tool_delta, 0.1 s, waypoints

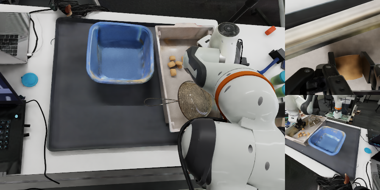R 453 829 333, 27 96 -7, -25 0 -97, 35. Camera 855, 15 96 24, 99 -16 0

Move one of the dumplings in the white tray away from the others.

R499502499501499499499
